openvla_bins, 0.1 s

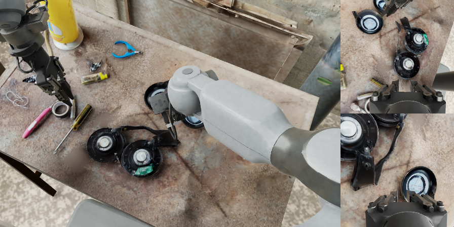R -1 -12 1022, -14 13 98, -37 -93 7, 23. L -258 -35 896, 33 64 69, 2 73 -69, 25. Camera 960, 0 -44 -90

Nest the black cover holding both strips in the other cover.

128 128 133 128 128 128 64 128 128 128 128 128 128 74
